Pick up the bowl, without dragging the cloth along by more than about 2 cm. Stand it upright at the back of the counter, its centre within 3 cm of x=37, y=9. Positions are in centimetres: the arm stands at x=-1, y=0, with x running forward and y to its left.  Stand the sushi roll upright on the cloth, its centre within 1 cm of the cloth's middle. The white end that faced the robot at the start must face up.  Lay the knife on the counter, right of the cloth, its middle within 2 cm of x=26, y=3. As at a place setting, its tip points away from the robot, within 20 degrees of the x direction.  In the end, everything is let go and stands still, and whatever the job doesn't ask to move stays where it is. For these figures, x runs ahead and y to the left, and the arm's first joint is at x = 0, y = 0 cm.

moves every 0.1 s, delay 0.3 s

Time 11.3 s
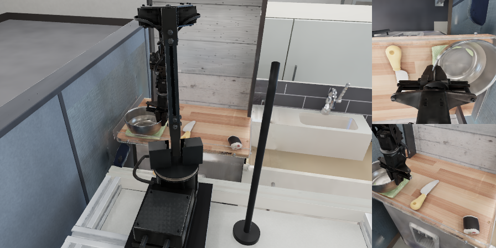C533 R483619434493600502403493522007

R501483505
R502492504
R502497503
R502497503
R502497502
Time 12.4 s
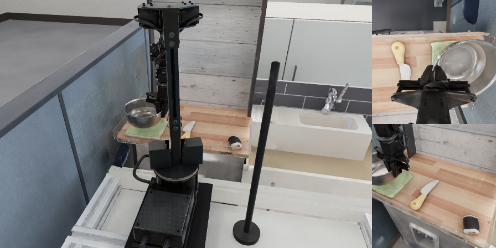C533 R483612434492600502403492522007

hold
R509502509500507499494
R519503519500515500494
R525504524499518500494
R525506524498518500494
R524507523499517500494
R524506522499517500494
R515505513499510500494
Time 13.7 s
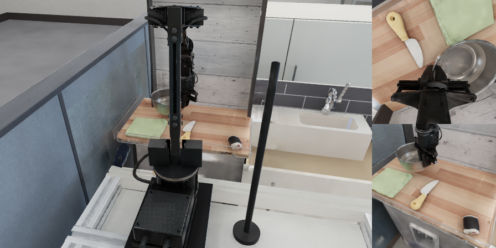C533 R499614451495600505421493561007

R502510501
R500510501
R501510500
R501510500
R500510500501501500494
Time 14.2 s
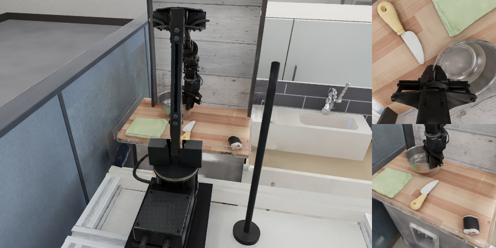C533 R503617454495600503427494568007

R500508500
R500505500
R500504499
R500503499
R499503499
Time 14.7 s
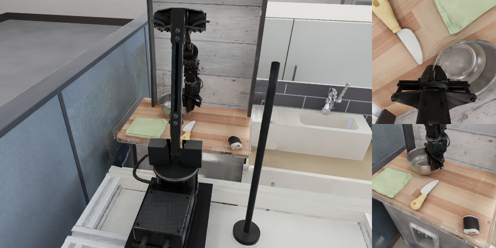C533 R503620455495600505427493568007

R499503499
R500503499
hold
hold
R499500500500500500524
R499501500499500500524
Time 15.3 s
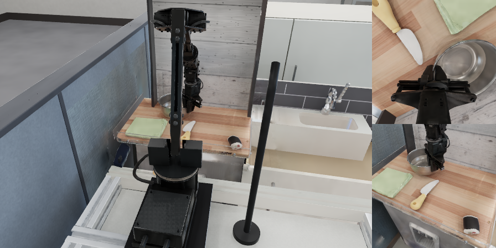C533 R503620455496600505427493568007

R500501500499500500518
hold
hold
hold
hold
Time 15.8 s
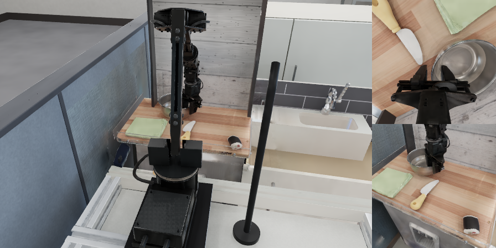C533 R503620455496600505427493568029

R501478499502498498500
R503456499503496495500
R510463493509491487500
R515481487514486481500
R516494480513483480505
R515497479513482481505
R516497477513480483505
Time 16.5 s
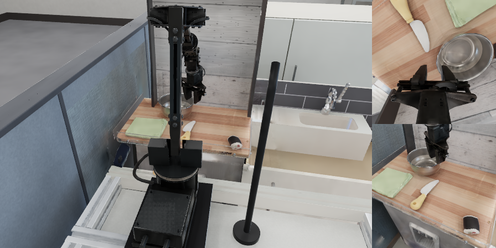C533 R508609453508599513422498562030

R518497475514479485500
R523497470515479488506
R529497465515480490505
R533496467514486493507
R523498473507493500505
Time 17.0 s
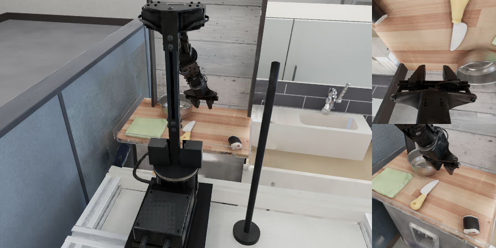C533 R516609442527585545406514531037

R525500467506491503500
R528500465507488505500
R533501462505493508500
R522507475503496507500
R515512487501500504505
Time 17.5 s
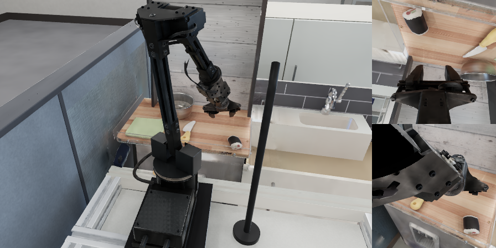C533 R529608428514573567401513506044

R505508496
R502502499
hold
hold
R501499501
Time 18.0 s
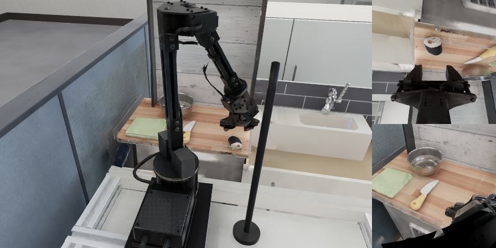C533 R535612418502572570400503500048

R501499501
hold
hold
R499512500
R498525500
R496528499499500503500
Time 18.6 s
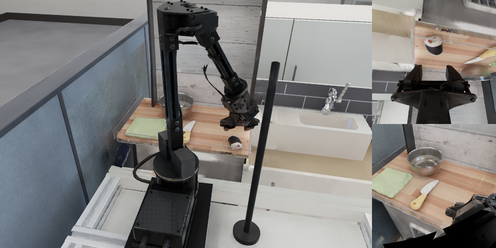C533 R536612418502571570400504500048

R494525499499499503500
R494518500
R494515499
R496508500499500502460
R496503500499501502460
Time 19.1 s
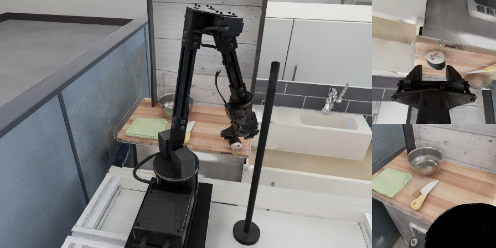C533 R536621419503571571400506498048

R497500500500500501466
R497501500500500501476
R498501500499500501476
R497501500499500501476
R499492499
